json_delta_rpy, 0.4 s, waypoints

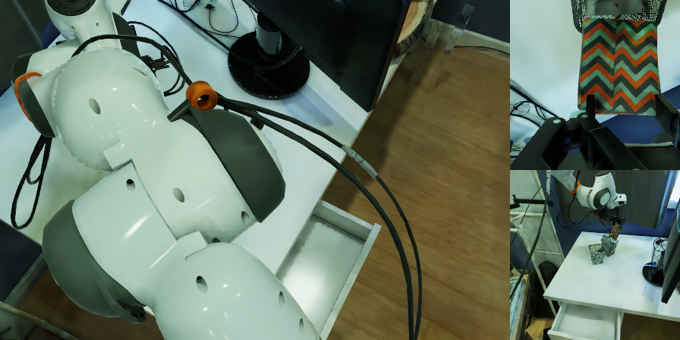R 688 433 199, 41 18 -90, -36 93 2, 59. Camera 38 96 1051, 44 3 -90, 7 -100 0

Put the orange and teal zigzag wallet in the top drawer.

{"arm": {"position": {"x": 10.7, "y": -103.7, "z": 5.2}, "rotation": {"roll": 2.3, "pitch": 6.3, "yaw": -23.1}, "grip": 0.22}}
